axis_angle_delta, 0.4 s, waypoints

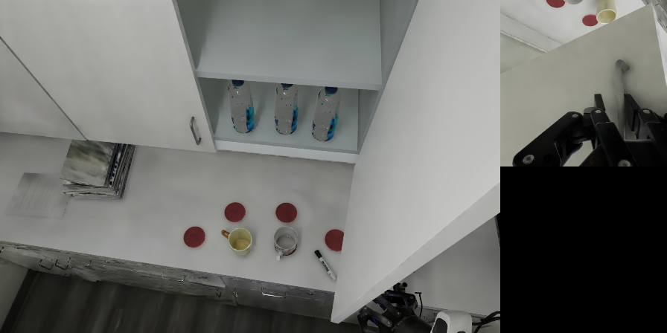R 282 -184 607, 61 49 -62, -63 78 0, 26. Camera 148 -2 1408, 49 8 -87, 4 -100 -7

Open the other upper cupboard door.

position: -3.7 -1.0 2.0; rotation: 0.26 -0.34 -0.90 8.2; gripper: 2.6
